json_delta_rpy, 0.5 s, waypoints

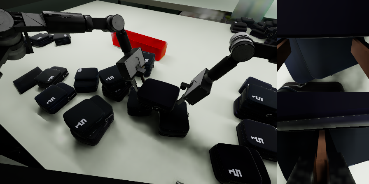R 524 -135 144, 5 41 -91, 91 -40 -13, 0. L 605 52 153, -13 -32 -94, -92 40 0, 61. Base. Head 6 47. Camera 132 8 612, 68 8 -73, 11 -99 0

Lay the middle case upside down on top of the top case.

{"right": {"position": {"x": -11.3, "y": -18.0, "z": -11.5}, "rotation": {"roll": 1.5, "pitch": 3.7, "yaw": 2.5}}, "left": {"position": {"x": -20.1, "y": -14.7, "z": -11.5}, "grip": 0.82}, "base": {"forward": 0.0, "left": 0.0, "turn_left": 1.5}, "head": {"pan": -0.2, "tilt": -0.2}}
